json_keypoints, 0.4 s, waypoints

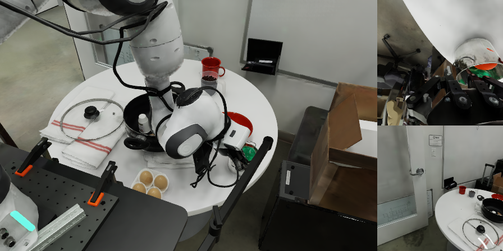R 470 -411 59, 24 -48 -84, 89 45 0, 23. Camera -128 -437 753, 69 25 -68, 35 -94 1
{"arm": {"points": [441.4, -353.1, 160.4, 451.1, -420.7, 59.4, 489.4, -401.5, 59.4]}}

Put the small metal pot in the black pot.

{"arm": {"points": [441.0, -354.5, 161.7, 461.8, -416.5, 60.6, 479.8, -407.1, 60.6]}}
